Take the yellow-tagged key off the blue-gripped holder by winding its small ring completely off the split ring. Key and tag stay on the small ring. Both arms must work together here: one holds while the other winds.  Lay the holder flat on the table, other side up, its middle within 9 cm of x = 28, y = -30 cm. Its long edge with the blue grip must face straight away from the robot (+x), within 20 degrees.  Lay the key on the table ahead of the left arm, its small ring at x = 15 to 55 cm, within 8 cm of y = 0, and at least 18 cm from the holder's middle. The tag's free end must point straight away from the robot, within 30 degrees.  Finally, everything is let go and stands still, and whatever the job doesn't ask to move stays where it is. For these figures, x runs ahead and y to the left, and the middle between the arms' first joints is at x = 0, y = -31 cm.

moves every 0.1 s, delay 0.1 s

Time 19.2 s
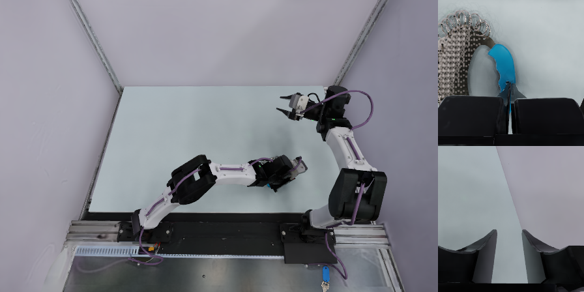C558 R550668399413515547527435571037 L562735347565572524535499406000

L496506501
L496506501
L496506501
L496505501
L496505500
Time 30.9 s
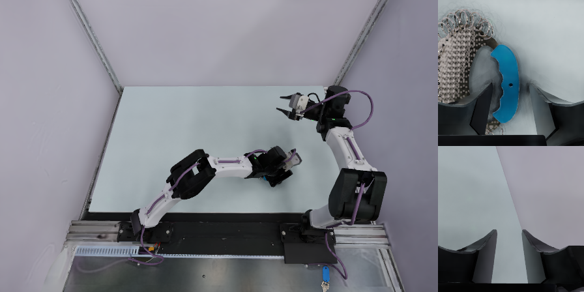C558 R550668399413515547527435571037 L559737357566572523534499406049

L496506499499500502460
L495505498499500503474
L495505498499500503474
L495505498499500503474
L495505498
L495505498
L495505498
L495505498
L496504498
L496504498
L497504498
L497503498
L497503498
L497503498
L497503498
L497503498
L497503498
L497503498
L497503498
L497496498
L497489498
L497480498
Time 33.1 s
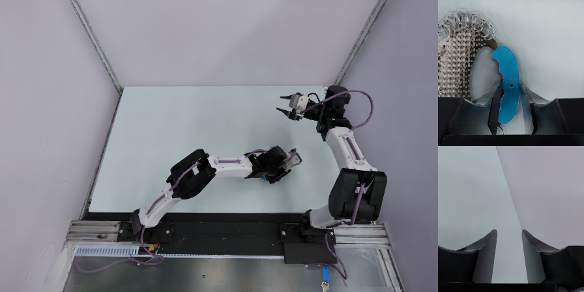C558 R550668399413515547527435571037 L559737357566571523534500406027

L498470499
L493466501497502498490
L489462504495505494490
L482459506492506491490
L477456507489507489490
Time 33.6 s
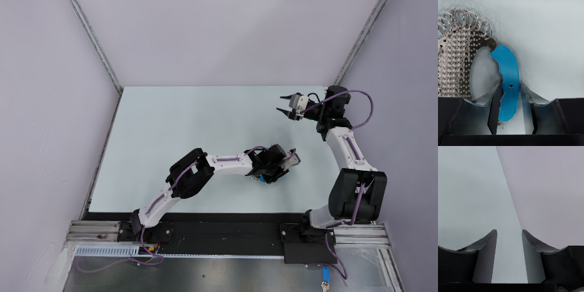C558 R550668399413515547527435571037 L554737356560578518531497405027

R492513498500497500500 L477453506488507486490
R484526497501495501500 L481451504487508484490
R482530496501494501500 L490452500491507484490
R477540492500492501500 L491451500491508483490
R474538490500491502500 L490450500491508483490
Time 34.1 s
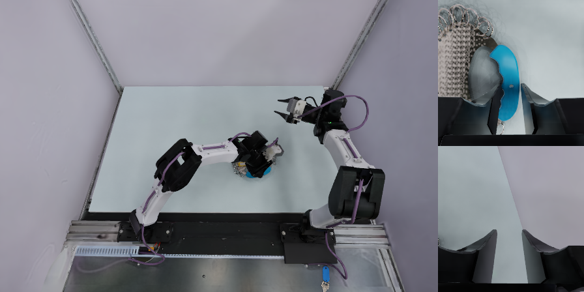C558 R548673399412515546526434571037 L540735359561579502528481406027

R476530490501492502500 L492451500492508484490
R475532486501491502500 L488451502491507484490
R475533484502491502500 L485451503491507484490
R477529483501492502500 L488452501493507484490
R476532480500491502500 L484452503492507485490
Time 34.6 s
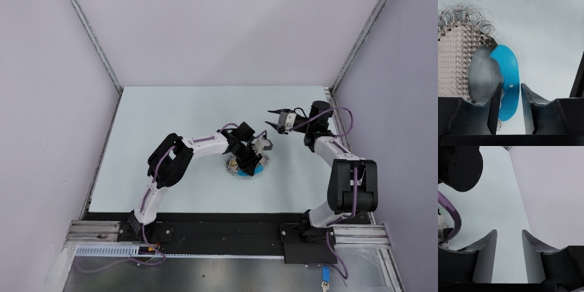C558 R541686395408513537520433572037 L530731359564575485522464409027

R476530477501491502500 L481452503491507485490
R479526478501492502500 L486453503493507485490
R478529474500492502500 L482453505492507485490
R479527472501491502500 L480453507492507485490
R481524473500492502500 L486454508495507485490
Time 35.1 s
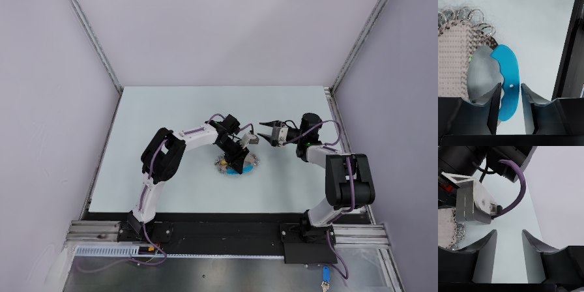C558 R534696388405511529514432572037 L517728359565569469517447417028

R481525469500492502500 L485456511495507484490
R481524467500492502500 L485458513495508483490
R483522469500492502500 L491460512497508483490
R483522466500492502500 L486462513496507483490
R485518468500492502500 L485464511497507484490
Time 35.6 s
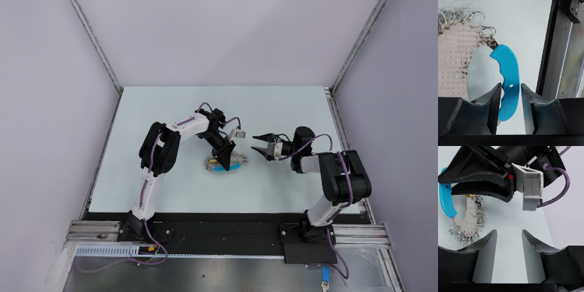C558 R528705378403509520508431572037 L505724361565561454514432428028

R486517466500492501500 L485465510497507484490
R489512475500494501500 L493468510500505485490
R492510478500495501500 L502470508504503486490
R493510479499496501500 L510473507507502487490
R493511477498496501500 L515474508509501487490
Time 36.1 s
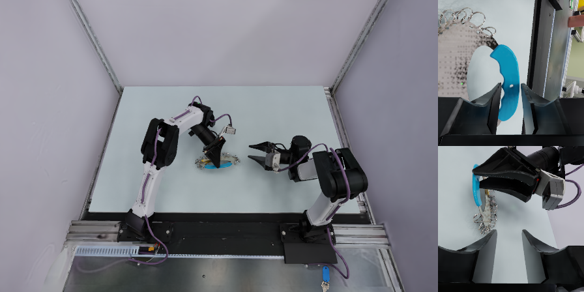C558 R525709370401508514505429571037 L496721361564552444508423437028

R493510478497496500500 L517475512510500487490
R494508481497496500500 L518476513511499487490
R495508483497497500500 L517477513511499487490
R495508483497497500500 L514481510509499489490
R495509483497497500500 L510482508508499492490
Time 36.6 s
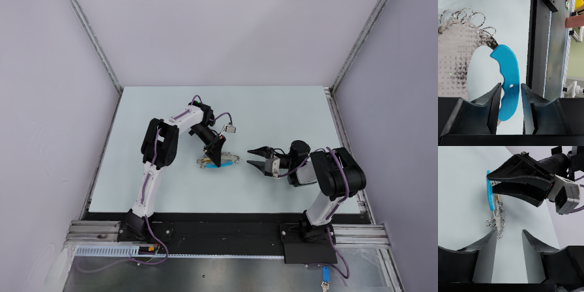C558 R523711365401507510503429570037 L497719362566550444503423436028

R495509484497497500500 L507484506507500494490
R496508486497498500500 L504489504505500497490
R497507488496498500500 L501496502
R497506490496499500500 L499503499
R497506491495499500500 L498506498
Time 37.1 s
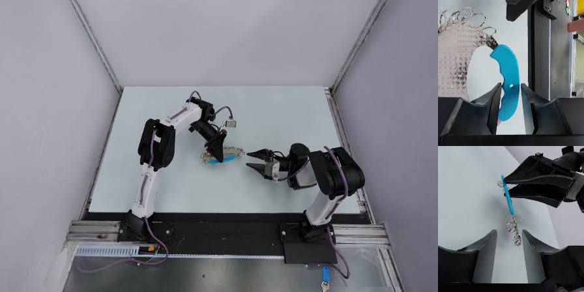C558 R523712362401506509502427569037 L500714365571549449498429430028

R498507492495499500500 L498506498
R498507492495499499500 L498505498
R498507493495499499500 L498505498
R499504495497500499500 L498505498
R500503497 L498505498
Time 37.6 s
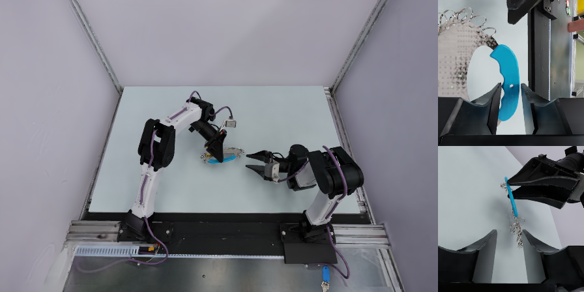C558 R522713361400506507501429571037 L500714365571549449498429430028

L498505498
L498505498
R500498502 L498505498
R500498502 L498505498
R500498502 L499505498
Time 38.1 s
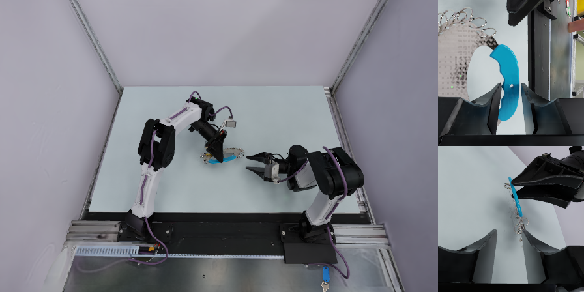C558 R522714360401507507500431573037 L500714365571549449498429430028

R500499502 L499505498
R500499502 L499504499
L499504499
L499503500
L499503500
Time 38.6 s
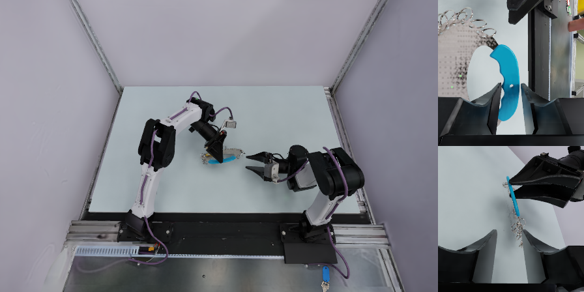C558 R522714360401507508501431572037 L499714364570549448499429430028

hold
hold
hold
hold
hold
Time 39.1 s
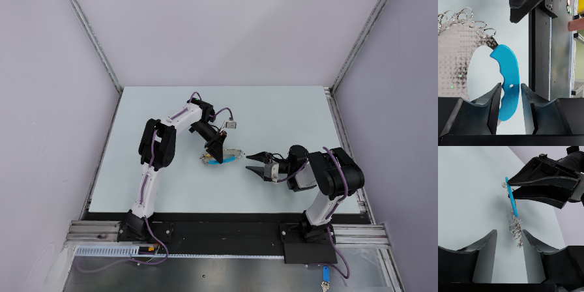C558 R522714360401507508501431572037 L499715364570549448499428430028

hold
hold
hold
hold
hold
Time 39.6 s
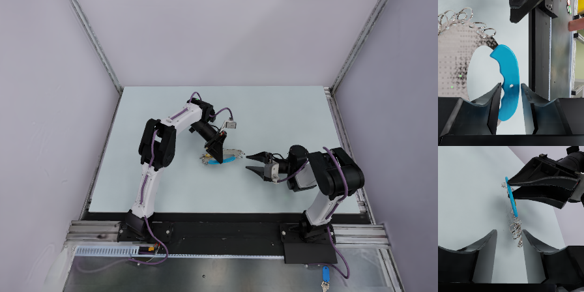C558 R522714360401507508501431572037 L499715364570549448499428430028

hold
hold
hold
hold
hold
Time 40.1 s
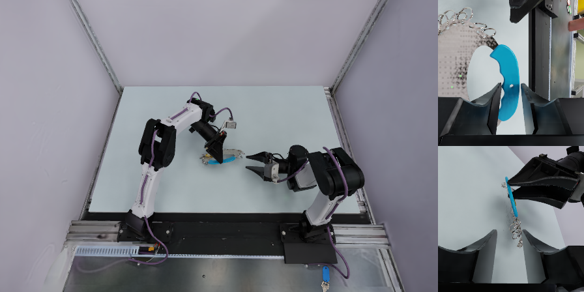C558 R522714360401507508501431572037 L499715364570549448499428430028

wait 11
R491499501505496497500
R482497502510493494500
R475496503514490490500
R474501502514491488500
R478513499506495489500
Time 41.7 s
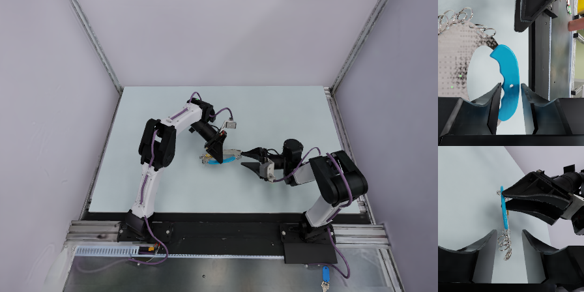C558 R515708362400510501493421560037 L499715364570549448499428431028

R480522496500498491500
R483525496496501494500
R485521500496502496500
R488515503497503497500
R493508505498503499500
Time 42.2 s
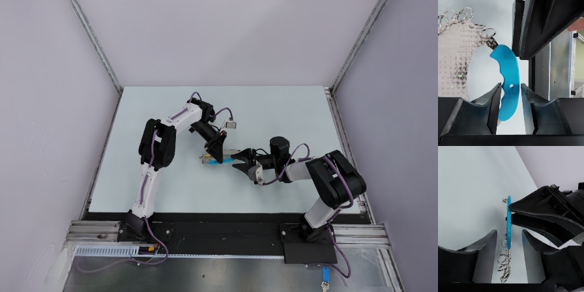C558 R507712360402518496483419556037 L499715364570549448499428431028

R493504506498503500500
R493505505498503500500
R491506504497502500500
R490506503497502500500
R491505504498502500500
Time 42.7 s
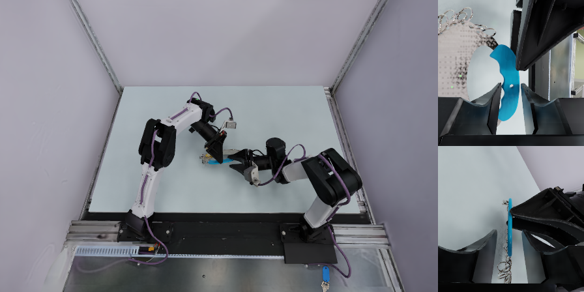C558 R504713360402518497483419556037 L499715364570549448499428431028

R494505504
R497504504
R499504504498502500500
R499504504497502499500
R499505503497501499500
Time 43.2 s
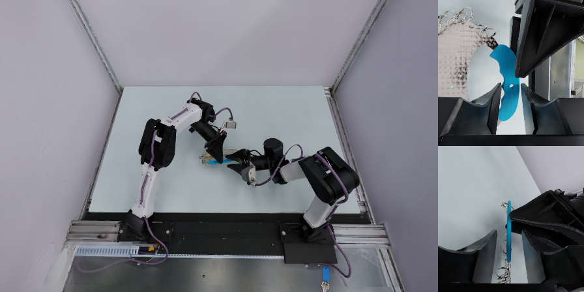C558 R502713360402518498483419556037 L499715364570549448499428431028

R499505503497501499500
R500506501497501499500
R501506500497501499500
R501503499
hold
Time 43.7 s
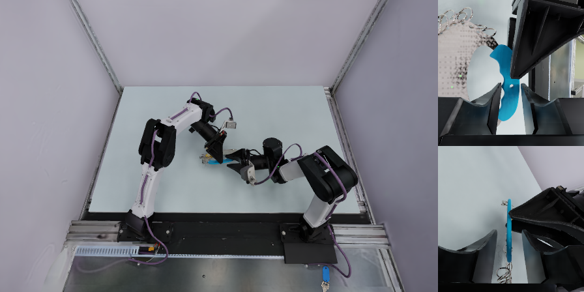C558 R502714361402519498484420557037 L499715364570549448499428431028

hold
hold
R501502501500500500488
R501504503500500500488
R501505505500500500490
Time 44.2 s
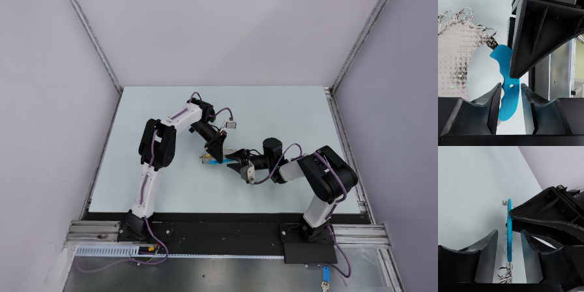C558 R502714361402519499484420558030 L499715364570549448499428431028

R501504507
R500499506502499501475
R500496505503499502476
R502498503501499501484
R503502500500499500495
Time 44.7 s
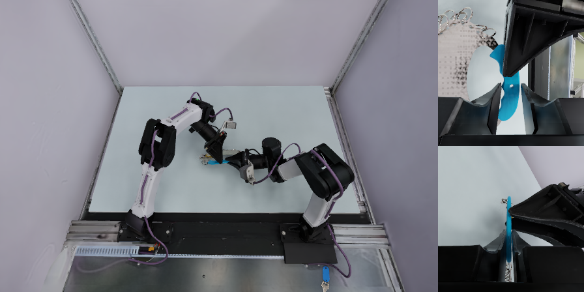C558 R501715363402519498484420557007 L499715364569550448500428431028

R503502500499499500495
R503502500499499500495
R503502500
R503502500
R503502500
R502502499
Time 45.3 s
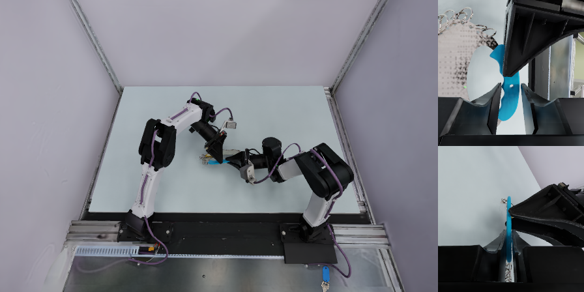C558 R502715363402518498484419557007 L499715364569550448500428431028

R501502499
hold
hold
hold
hold
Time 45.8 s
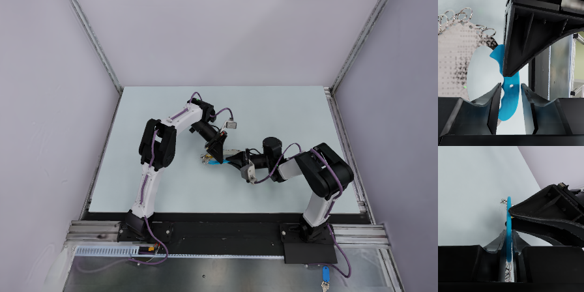C558 R502715363402518497484419557007 L500715364569550448499428431028

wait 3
L500499499500500500515
L500499499500500500515
L500499499500500500514
R499496501
R498492502504501502495
R498491503505501502495
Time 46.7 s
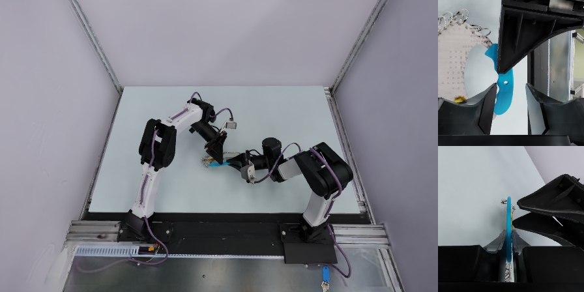C558 R503718362402520496482423561007 L499715363569549447498428431041

R498490503505501502495
R498491503505500502495 L494495505502499498500
R498491503505500502495 L488490509504498495500
R498492502504500502495 L484485511505499493500
R499493501504500501495 L479481514507498491500
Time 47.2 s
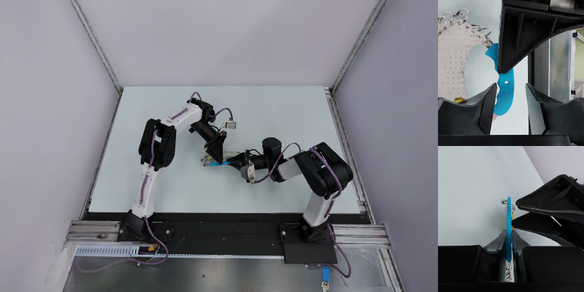C558 R502717362402520497483422560007 L499715364570548448498428430041

R505485498503502496495 L480476513508498489500
R511476494501503492495 L484474512510499488500
R517469490500504487495 L488473508511499487500
R520472488498504484495 L489474506510500487500
R522482488495505481495 L491474503510499486500
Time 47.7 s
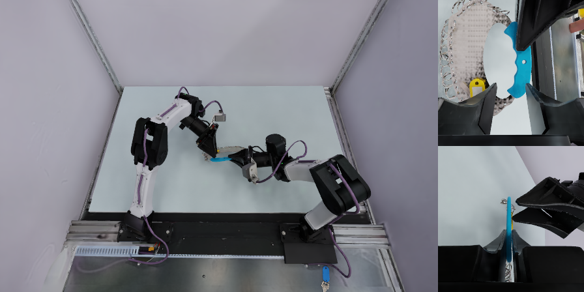C558 R504708362402521501483418555007 L493710369576545453493434425041

R524488488493506479495 L492475501510499486500
R527490485492506479495 L498478495510499486500
R528488483492506479495 L505480493511499486500
R528487481492505479495 L511484492512498486500
R529486480492505479495 L516487494513498485500
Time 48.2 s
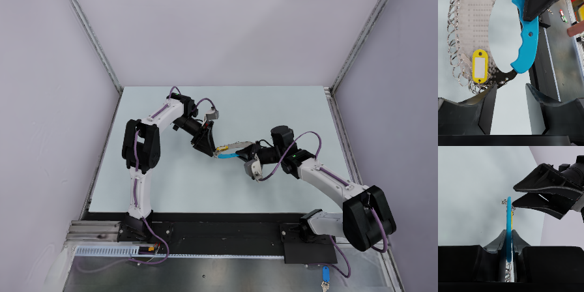C558 R512694358408539509472422556007 L491702367583536458484443419041

R529486478493505479495 L519491495513498485500
R530486476493505479495 L523492496513498485500
R530485474493505480495 L524494496512498485500
R530484474493505480495 L525493498512497485500
R530484473493504480495 L525492501513497485500
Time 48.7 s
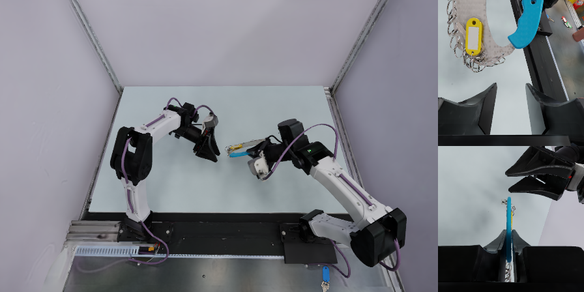C558 R521683354418556516463429560007 L496701361589528464479454413041

R530484472493504480495 L526491503513497484500
R531485471494504479495 L527490505514497484470
R532485470494504479495 L527490505514497484470
R533485469494504479495 L527488506514497484478
R533486471494505480495 L526486506514497484500
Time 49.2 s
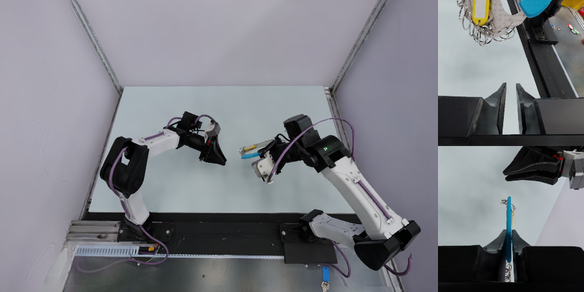C558 R529673347431570520455437563007 L503703357593519469477466409012

R528493476494504484495 L521483508513498486500
R520501481494503488495 L521483507513497486500
R514507487493502491495 L522484506514497486500
R509507490494501494495 L522490503513496486500
R506504493495501495495 L522494504511496487500
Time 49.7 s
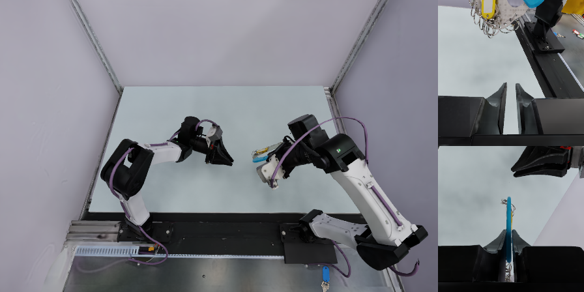C558 R535669342441578522449444565007 L509701355595509470472479406012

R504503494496500496495 L520497508509494489500
R504502495496500497495 L515497510507493492500
R503502496496500498495 L513495510507493493500
R502502497497500498495 L512496509506493493500
R500502498 L513500508505493493500
